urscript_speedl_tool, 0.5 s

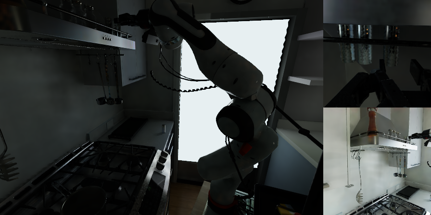R -195 -164 806, -93 0 38, -38 0 -93, 43. Camera 694, 0 30 96, 100 0 0

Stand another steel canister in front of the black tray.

speedl(in_tool([-0.006, 0.004, 0.015, 0.00, 0.00, 0.00]), a=5)
rq_move(131)
